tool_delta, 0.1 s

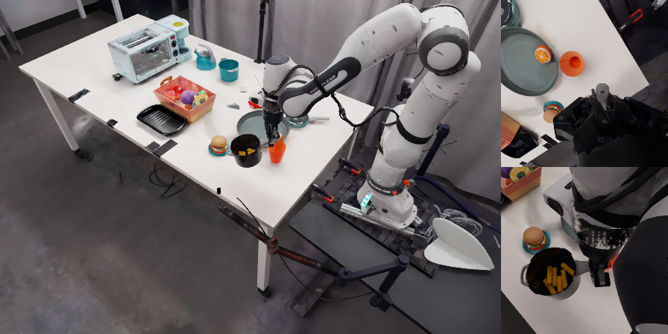R 76 876 940, -3 100 -1, 20 0 -98, 24. Camera 1056, 0 73 68, 100 0 0

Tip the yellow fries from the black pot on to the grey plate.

R514450482500515483476
